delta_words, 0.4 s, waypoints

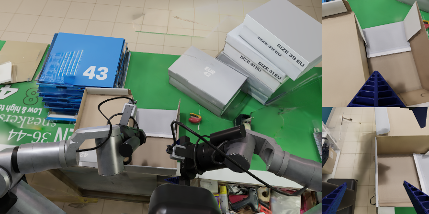R 38 856 258, -74 67 4, 6 0 100, 103. L -84 840 376, 15 80 58, 97 -1 -24, 2. Camera 1030, 1 87 50, 100 -2 0

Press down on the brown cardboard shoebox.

R right 0 tipaway 0 L right 26 down 5 away 1 tipnear 1 ccw 1 close 2
